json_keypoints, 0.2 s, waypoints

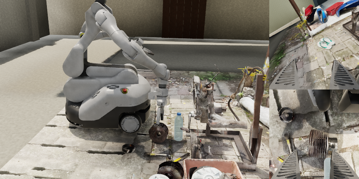R 401 -301 154, -4 -20 -98, 32 92 -21, 108. L 355 285 465, 80 3 -60, -28 -87 -41, 119. Base. Camera 241 -2120 1056, -1 94 -34, 100 1 0
{"right": {"points": [406.4, -276.8, 271.3, 380.6, -360.2, 167.1, 421.5, -242.0, 140.8]}, "left": {"points": [260.0, 281.5, 537.9, 336.1, 225.0, 436.6, 374.9, 345.6, 494.2]}, "base": [0.0, 0.0, 0.000]}

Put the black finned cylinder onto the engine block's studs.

{"right": {"points": [410.4, -276.0, 265.2, 383.4, -359.8, 161.4, 425.9, -241.9, 134.4]}, "left": {"points": [260.0, 281.5, 538.0, 336.0, 224.8, 436.6, 375.0, 346.0, 494.4]}, "base": [-0.2, -0.1, 0.000]}
